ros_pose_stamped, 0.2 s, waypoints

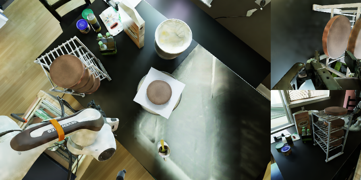R 285 -152 215, 23 64 -73, 25 69 68, 50. Camera 430 -375 968, 7 9 -99, 54 -84 -4
pose: {position: {x: 0.2855, y: -0.1522, z: 0.2149}, orientation: {x: 0.160, y: 0.916, z: 0.362, w: 0.064}}
gripper: {position: 0.0500}

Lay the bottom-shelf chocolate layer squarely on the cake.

pose: {position: {x: 0.2949, y: -0.1448, z: 0.2018}, orientation: {x: 0.195, y: 0.866, z: 0.445, w: 0.122}}
gripper: {position: 0.0498}
